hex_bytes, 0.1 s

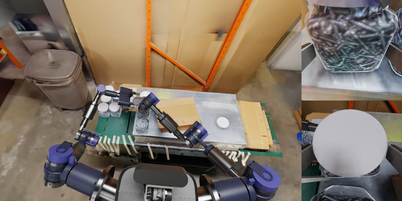R -20 1078 703, 2 74 67, 100 -1 -2, 90. L -70 1139 727, 94 34 0, 0 0 -100, 90. Camera 1360, 2 85 53, 100 -2 0

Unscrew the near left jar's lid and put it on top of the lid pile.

800800800800800800754800800800800800800770
